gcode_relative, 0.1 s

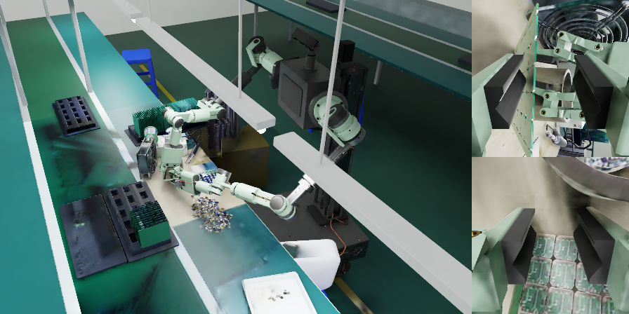R 612 -154 20, 20 -13 -97, -97 11 -21, 27. L 604 -60 82, 38 -88 -29, -1 -32 95, 35. Camera 867 1535 1282, -28 -78 -56, -94 34 0

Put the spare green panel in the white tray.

T1 G91 G1 X0.0 Y0.0 Z0.0 A0.0 B0.0 C0.0 S27.1
T2 G91 G1 X0.2 Y-0.2 Z-1.1 A0.9 B-0.7 C-0.2 S36.5
